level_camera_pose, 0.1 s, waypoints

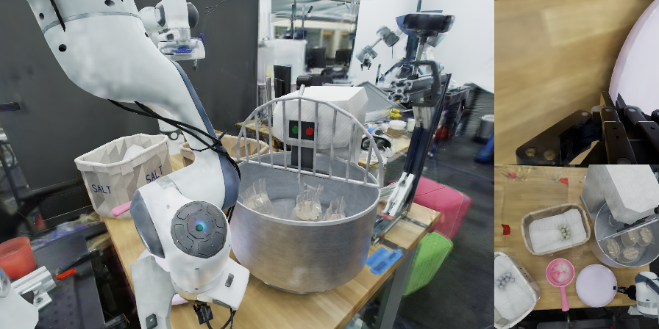R -137 491 381, -21 89 41, -40 -46 79, 6. Camera 508, -2 40 92, 100 4 0
R466623345479589541460454579006

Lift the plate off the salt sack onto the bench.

R465623345480589540459455579000
